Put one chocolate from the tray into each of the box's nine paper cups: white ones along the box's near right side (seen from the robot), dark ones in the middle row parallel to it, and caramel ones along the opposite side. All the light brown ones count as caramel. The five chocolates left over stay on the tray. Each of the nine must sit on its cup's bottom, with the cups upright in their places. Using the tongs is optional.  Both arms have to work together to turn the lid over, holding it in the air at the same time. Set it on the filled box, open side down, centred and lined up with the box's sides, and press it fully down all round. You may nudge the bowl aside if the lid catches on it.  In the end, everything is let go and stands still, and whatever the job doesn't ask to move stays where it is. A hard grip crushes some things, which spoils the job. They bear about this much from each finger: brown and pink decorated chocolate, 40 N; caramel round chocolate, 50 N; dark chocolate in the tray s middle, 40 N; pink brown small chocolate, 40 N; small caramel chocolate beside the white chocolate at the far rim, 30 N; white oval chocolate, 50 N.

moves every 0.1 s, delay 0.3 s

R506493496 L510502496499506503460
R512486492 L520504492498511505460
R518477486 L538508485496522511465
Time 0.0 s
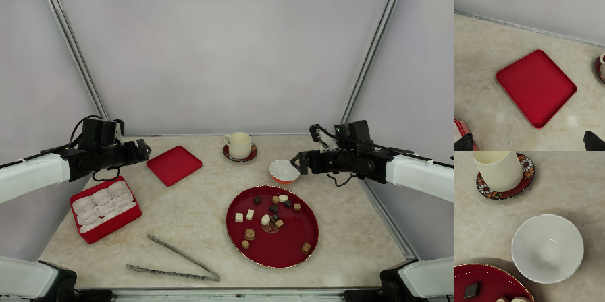C540 R557618384466560573594514532091 L419619386508561579597476509090

R522467482 L552511480494531515489
R519465482 L561512477493536518494
R515466484502497500500 L563509478494539519500
R508475487501496500500 L563505478495539519500
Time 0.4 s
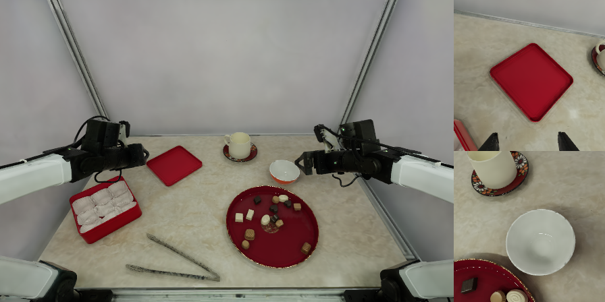C540 R561617382468561573594514530091 L424621383513563576598481500044

R505482489500496500500 L561504477495540519500
R501487493500496500500 L561506476495540519500
R499487496501497501500 L560507475494540519500
R498487499502497501500 L559509473494540519500
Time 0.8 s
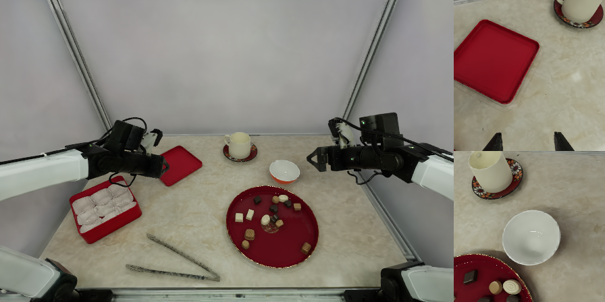C540 R566609378469560573595514529091 L442626376527573563594496465041

R498486500503497501500 L559509472493540519500
R498485501503498501500 L557509471493541519500
R498485501504498501500 L556509470492541519500
R498486501504498501500 L554510468492541519500
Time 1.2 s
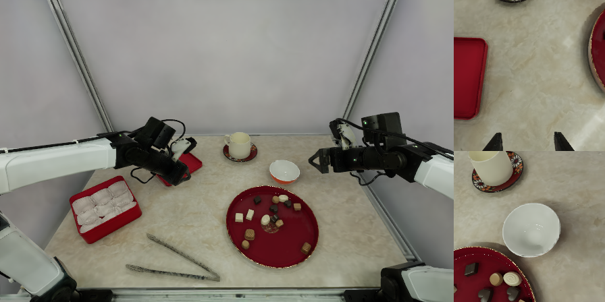C540 R567610376468562572594514530091 L461629371534583545573507432041

R499491500 L553511466492541520500
R499496500 L546511467492537519500
L538510468492534518500
L525509472492528515500
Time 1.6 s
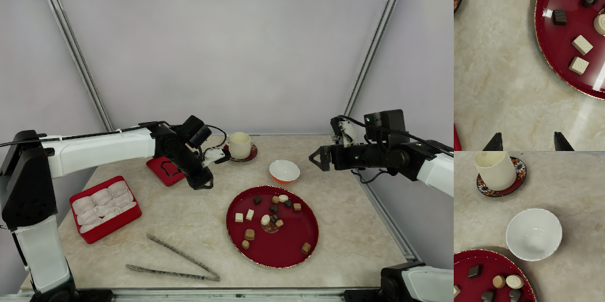C540 R567607376467560573594514531091 L480631366532591527541512410041

L517506475493524514500
L508504479493518511500
L505502482494514509500
L499501484495510506500
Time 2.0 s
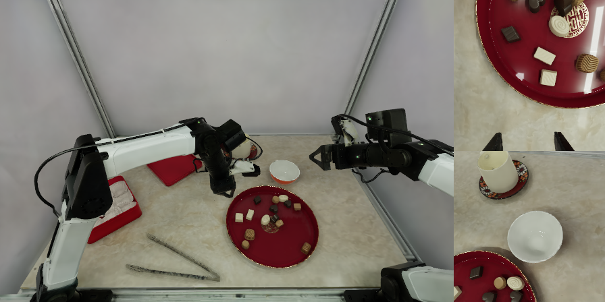C540 R567606376466559573594514532091 L496635361525596513510511401041

L497499486496507504500
L496498488497505503500
L498497490497504502500
L500497491498503501500
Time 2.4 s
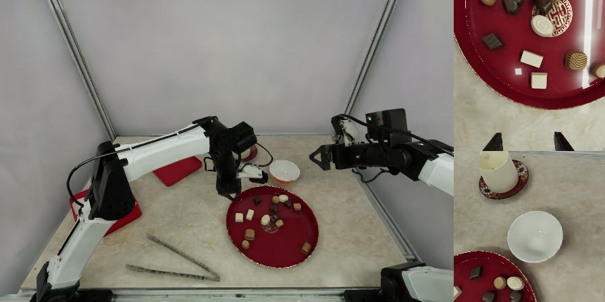C540 R567606376466559573594514532091 L499636359519598508498508400041

L501497492498503500500
L502498493
L501498495
L501498498
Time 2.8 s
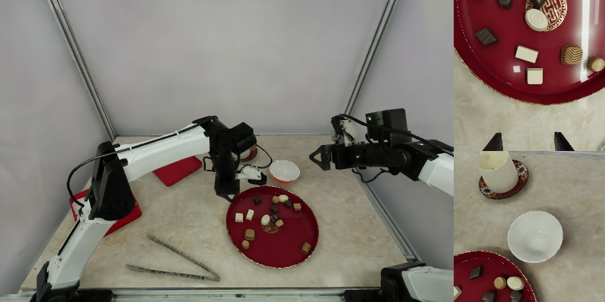C540 R567606376466559573594514532091 L498636358518598506496507400041

hold
hold
hold
hold
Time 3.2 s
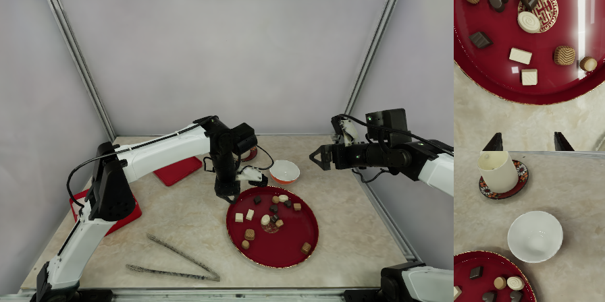C540 R567606376466559573594514532091 L498635356518598504494505400041

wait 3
L502510501
L504519502500500501500
L506535502499500502500
L508549502499499503500
L510557501499500503500
L512557501
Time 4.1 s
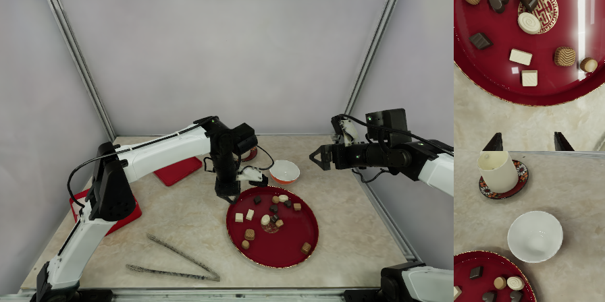C540 R567606376466559573594514532091 L499636357518598504494505400041

L512547502
L511539503
L510529504502498498500
L509523504502498498500
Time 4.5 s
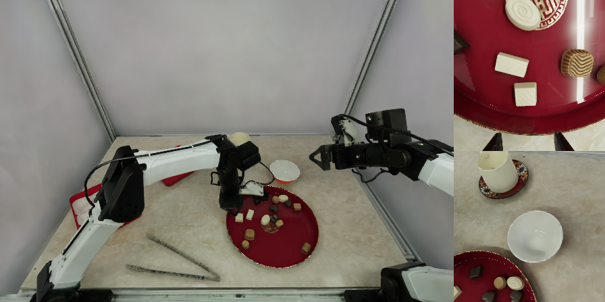C540 R567606376466559573594514532091 L500652356513599501493502400041

L506518503
L504514502
L502511500
L500510500
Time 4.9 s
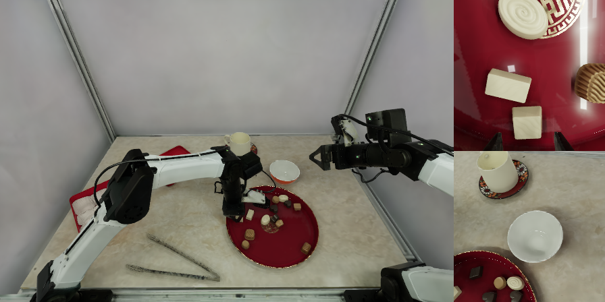C540 R567606376466559573594514532091 L502660357514599501492502400041

L499509499
L498509499
L498508499500498501495
L498508499500498501495
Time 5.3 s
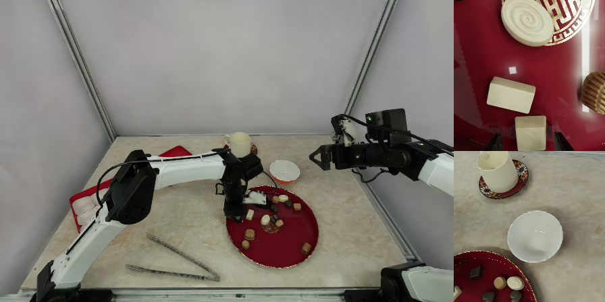C540 R567606376466559573594514532091 L504662357516599502492503400041

L498506499500498501494
L499503500500498500494
L500501501501499500494
L500500501501500500494
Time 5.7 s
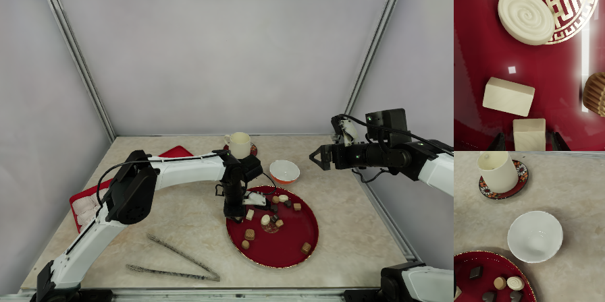C540 R567606376466559573594514532091 L503663357515599502493503400036

L500499501501500500494
L499499501501500500494
L499499500500500500494
L499499500500500500495
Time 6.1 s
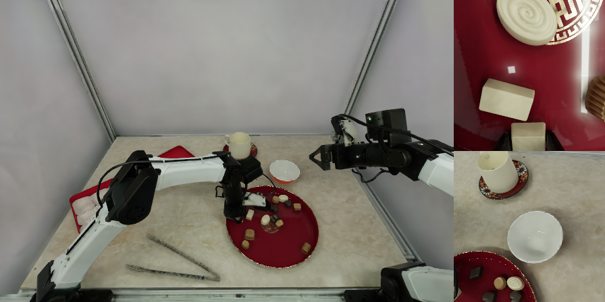C540 R567606376466559573594514532091 L503664357515599502494503400028

L499499500500500500495
L499488500500500500507
L499477500
L497459501
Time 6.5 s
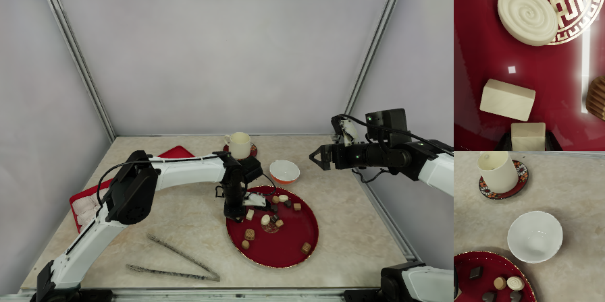C540 R567606376466559573594514532091 L503664357515599502494503400027

L496442503
L494430504501498499500
L487428503501495499500
L472438500500488501500
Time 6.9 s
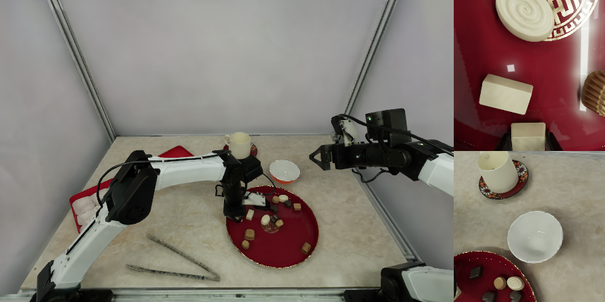C540 R567606376466559573594514532091 L503661356514599502494502400027

L462444498499482502500
L447451499500472502500
L436459502500463501500
L426471505501454501500
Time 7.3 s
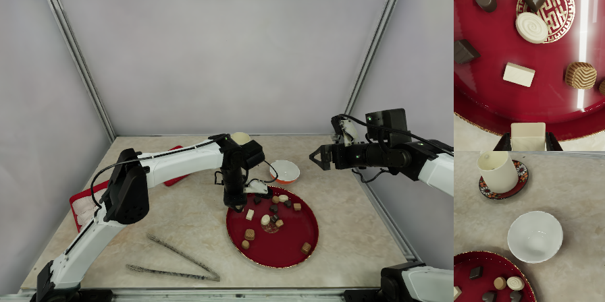C540 R567606376466559573594514532091 L502648356514599503498503400027

L427476510503449499500
L430481512504446498500
L431483512504445498500
L431485511503445498500
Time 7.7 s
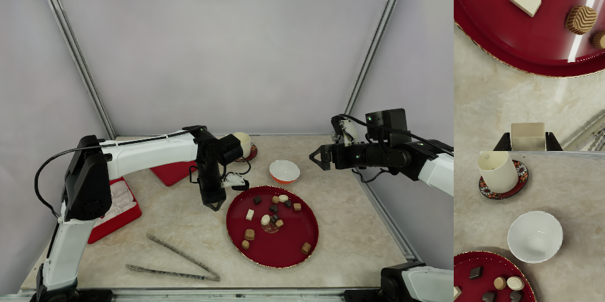C540 R567606376466559573594514532091 L481641352505600502530501405027

L429486510503445499500
L428487508502445499500
L426488507502445499500
L426489505501446499500
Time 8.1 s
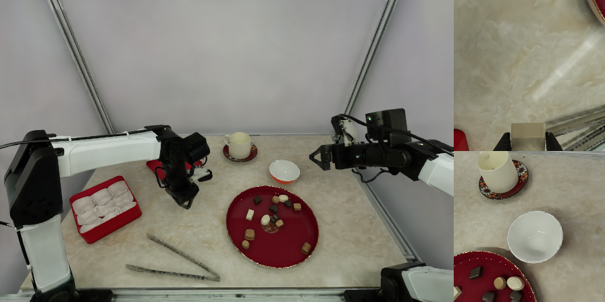C540 R567606376466559573594514532091 L458639351500600504573503432027

L425490504500446500500
L425490503500447500500
L424492500499447500500
L429498497498452500500
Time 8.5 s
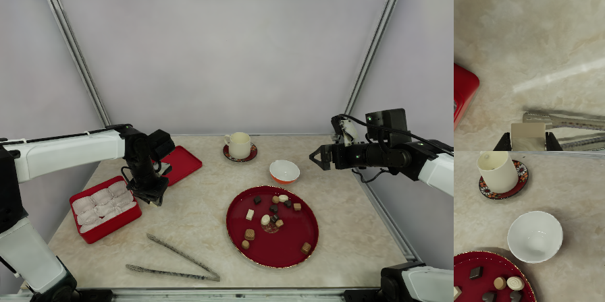C540 R567606376466559573594514532091 L436638351497600502598504479027

L435503495498456500500
L448510494497465499500
L458514495498471499500
L471511498500479498500
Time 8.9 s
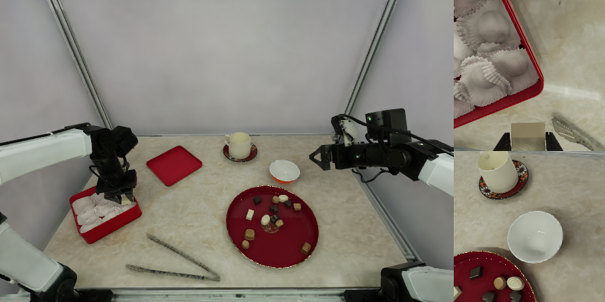C540 R567606376466559573594514532091 L414639352497600500595503531027

L481507502502485498500
L490501505503491498500
L495498505503495499500
L498496504502497499500
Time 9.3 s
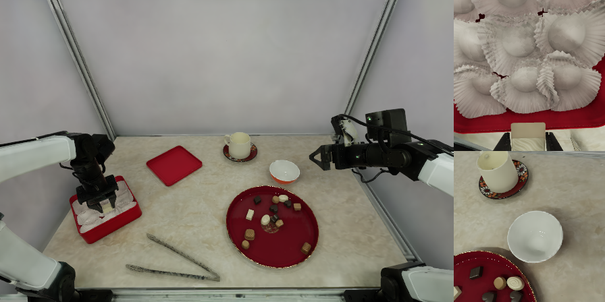C540 R567606376466559573594514532091 L401644349496600493582507557027

L498496502
L498495501
L498496501
L499496501
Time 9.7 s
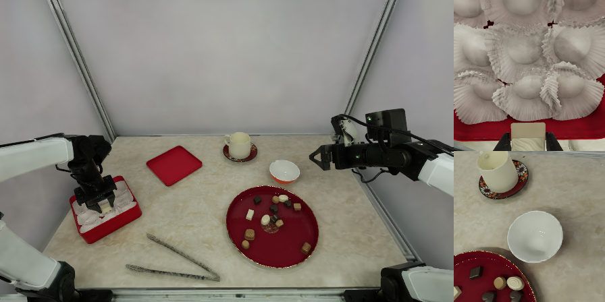C540 R567606376466559573594514532091 L400645350497600495579505561027

L499496501
L500496501
L500496501
L500496502
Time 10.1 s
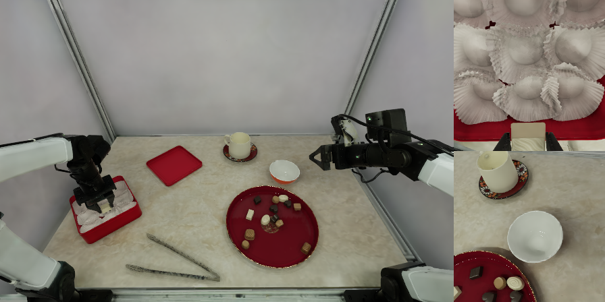C540 R567606376466559573594514532091 L399645350498600495579505562027

L500496502
L500496502
L500497502
L500498502
hold
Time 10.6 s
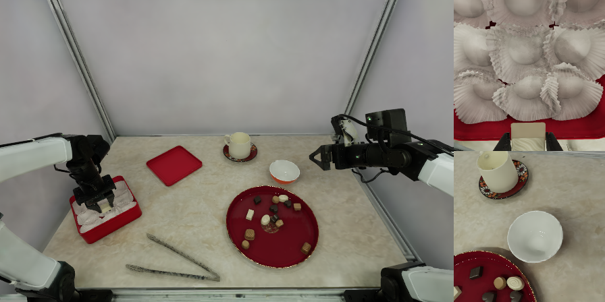C540 R567606376466559573594514532091 L399645350498600496578504562027

hold
hold
hold
L499508498
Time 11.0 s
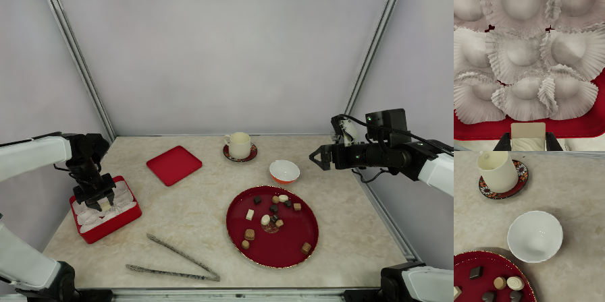C540 R567606376466559573594514532091 L399644350498600497578503562027

L499516497
L499526497
L499536495
L499539497
L499539500
L500534501
L500529501
L500522500
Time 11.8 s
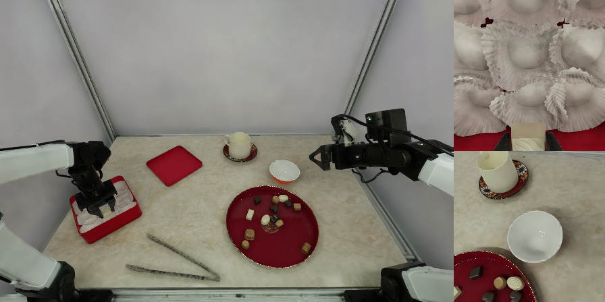C540 R567606376466559573594514532091 L399651349498600496578504562027

L500519499
L500517497
L500516496
L500515495497501500514
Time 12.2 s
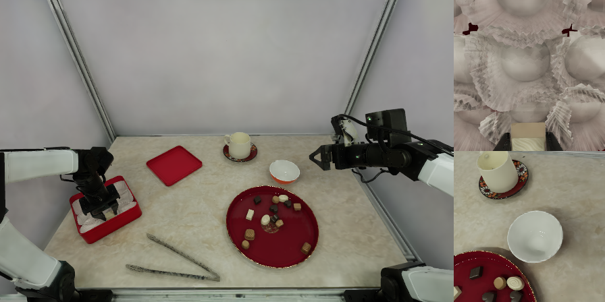C540 R567606376466559573594514532091 L399656350498600497578503562027

L500514494497501500505
L500513493
L500513493497501500495
L500511493
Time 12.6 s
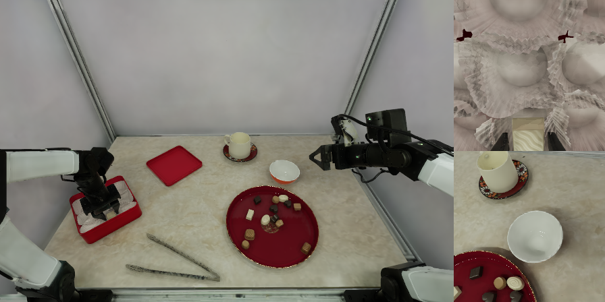C540 R567606376466559573594514532091 L399657351498600498578502563034

L500507497
L500502500
L500489501
L500478500
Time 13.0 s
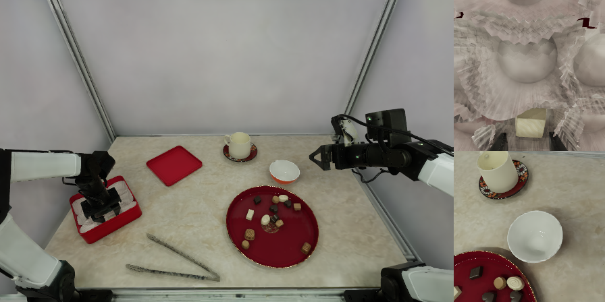C540 R567606376466559573594514532091 L399660349498600495578504562032

L500462500
L500447502
L504442502
L508446497501503501500
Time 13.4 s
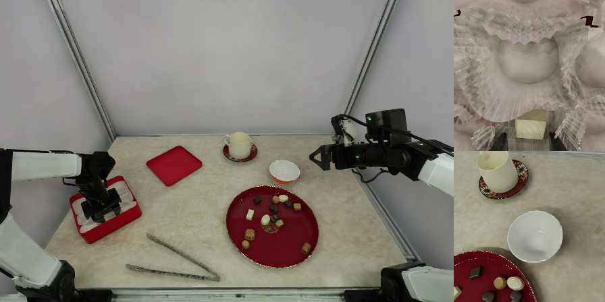C540 R567606376466559573594514532091 L399659349498600495578504562032

L520461492499506501500
L531472490498509502500
L549481492500513502500
L559485495503514503500
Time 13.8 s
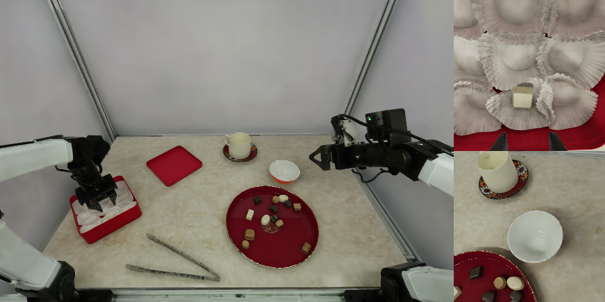C540 R567606376466559573594514532091 L400645352499600499579502562032

L569487499505516503500
L574489501506516504500
L576491504506516504500
L577492505507516504500
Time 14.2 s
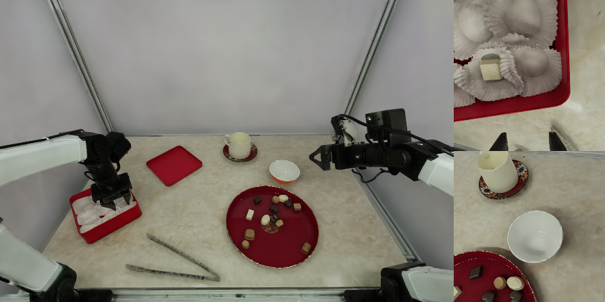C540 R567606376466559573594514532091 L415642350498600499588502547032

L577492506508516503500
L577491506509517502500
L577491506510517502500
L578490506510518501500
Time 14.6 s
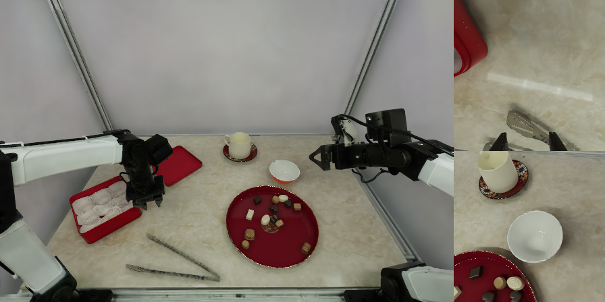C540 R567606376466559573594514532091 L440641349496600502597504526032

L579491505510519501500
L578492504509519501500
L577498503509521502500
L576504502509522502500
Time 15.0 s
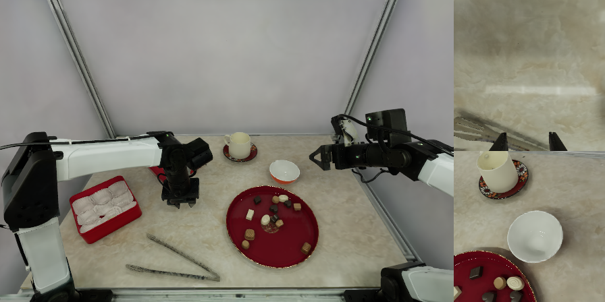C540 R567606376466559573594514532091 L465641350497599510600503505032

L569512502508521503500
L563517503507520503500
L551516504507517502500
L542514505506515502500
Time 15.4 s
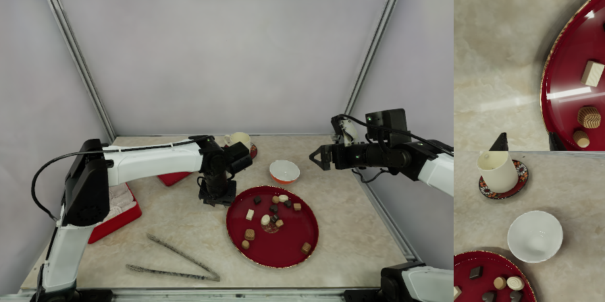C540 R567606376466559573594514532091 L492644352502599517599500485032

L528507504506512502500
L522501503505509501500
L510496500504506502500
L505493498504504502500
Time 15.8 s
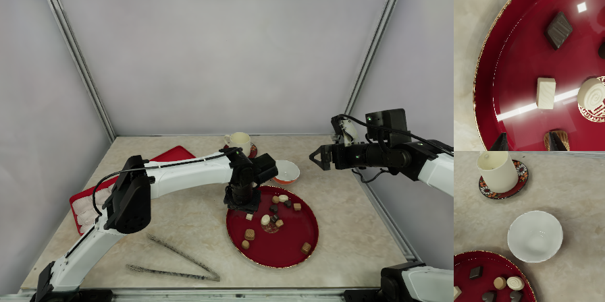C540 R567606376466559573594514532091 L508653354505598520595501470032

L502491497503503502500
L501491497503503502500
L502491497503503501500
L502492497503503501500
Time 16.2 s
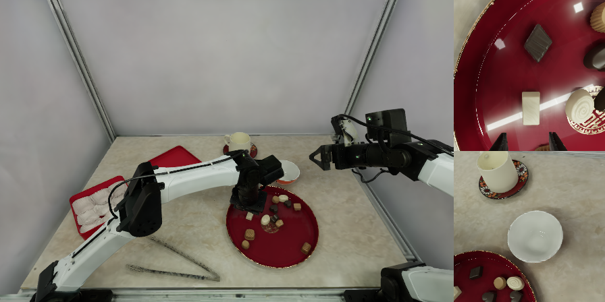C540 R567606376466559573594514532091 L512655355506598521594502466032

L502494497503502501500
L501494498
L501495500
L499497502
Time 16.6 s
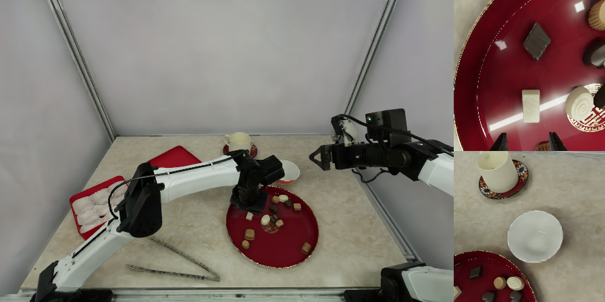C540 R567606376466559573594514532091 L512654355505598522593503464032

L499497503
L500497502
L500497502
L500498502
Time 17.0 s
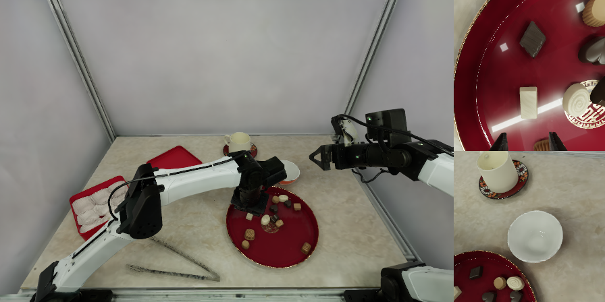C540 R567606376466559573594514532091 L512653354504597523593505463032

L500498501
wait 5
L500505503
L500512505
L501519507
L501527508
L501528508
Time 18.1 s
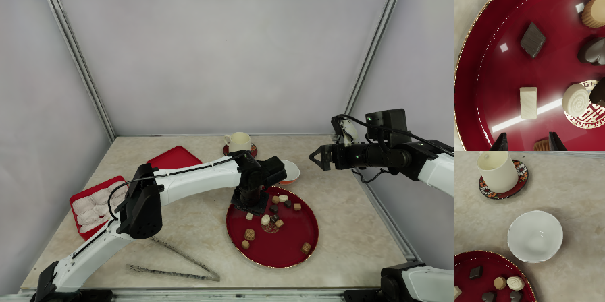C540 R567606376466559573594514532091 L513653354504597523593505463032

L502530508
L502528507
L501528506
L499528504
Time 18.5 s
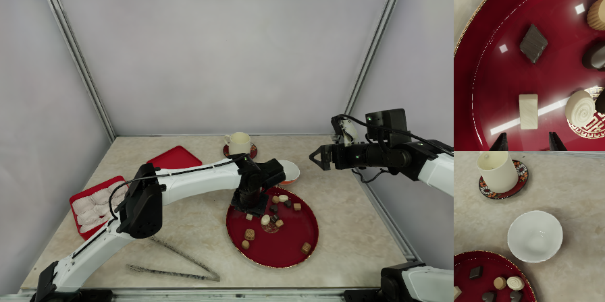C540 R567606376466559573594514532091 L513656355505597524593504464032

L497528503498500503500
L497526502498500503500
L497524501498500503500
L498521501
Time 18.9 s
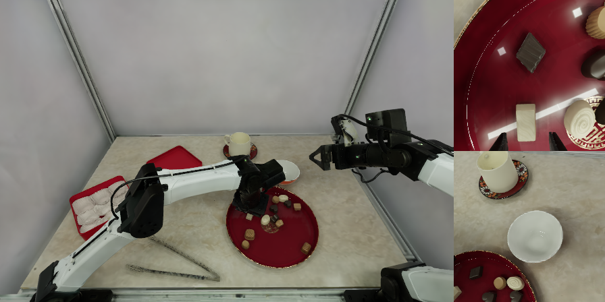C540 R567606376466559573594514532091 L514658357507597525593503464032

L498519502
L498518502499500501495
L498518502499500501495
L498517501499500502494
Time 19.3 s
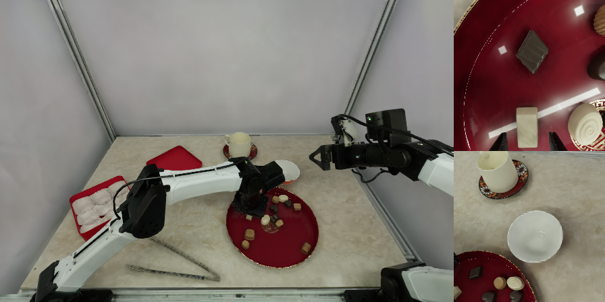C540 R567606376466559573594514532091 L514660357506597524593504464032

L498513500498500502494
L499507500499500501494
L500499499499500500494
L499499499499500500494
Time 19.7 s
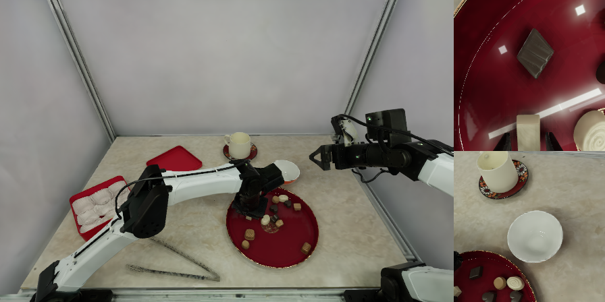C540 R567606376466559573594514532091 L513663357505597524593504464026

L499499499499500500494
L499499499499500500494
L499499499499500500495
L499499499499500500507
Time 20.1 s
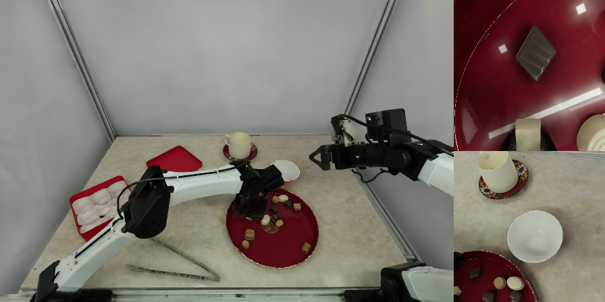C540 R567606376466559573594514532091 L513664357505597524593504464020

L499487499
L499476498
L499458496
L499443493
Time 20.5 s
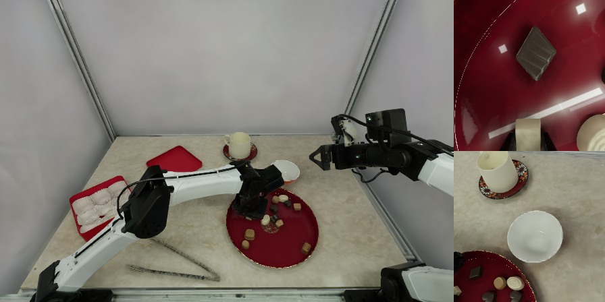C540 R567606376466559573594514532091 L513664357505597524593504464019

L493439490500500500500
L484442485499499501500
L467457484497496505500
L458454487496492505500
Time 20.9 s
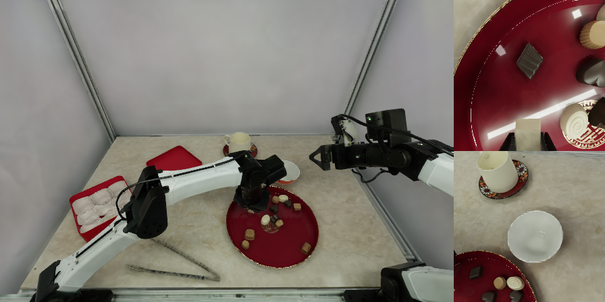C540 R567606376466559573594514532091 L516653359508596525593501464019

L446451489497488501500
L437450491499484498500
L424460492499480496500
L428465496502477492500
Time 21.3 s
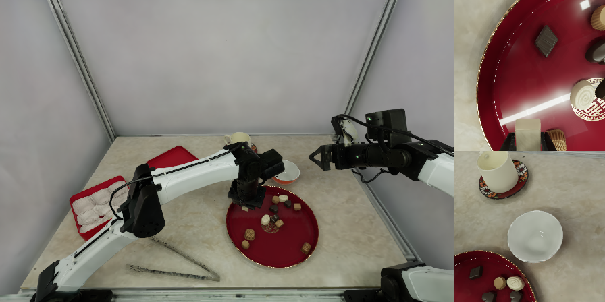C540 R567606376466559573594514532091 L508647355500598521594507466019

L431475497503477491500
L432481496502477492500
L431485495502477492500
L430485494501477492500
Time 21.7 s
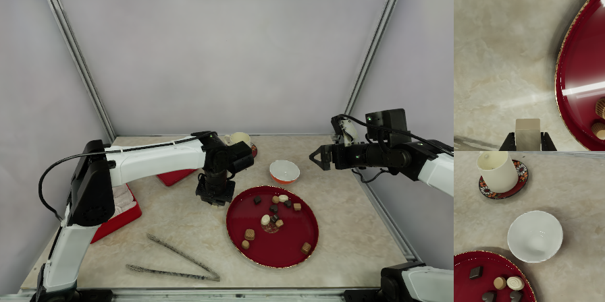C540 R567606376466559573594514532091 L482640351492598516598511482019

L428486493501477493500
L428486493501477493500
L427489492500478494500
L425491490500478495500
